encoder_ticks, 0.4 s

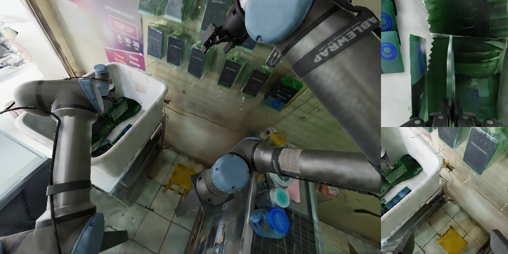R joints -72 -54 -110 -79 84 15, 370 -353 435, 48 3 -88, 2 -100 -2, 88. L joints -97 -167 -45 -57 88 219, 823 70 -210, -1 0 -100, 72 70 -1, 9. Camera -59 -40 663, 49 -36 -80, -37 -91 19
1232,1435,795,1145,3005,2223,88,949,145,1532,1397,3053,4542,9

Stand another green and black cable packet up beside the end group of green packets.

1232,1435,795,1145,3005,2223,88,948,141,1533,1401,3053,4542,0
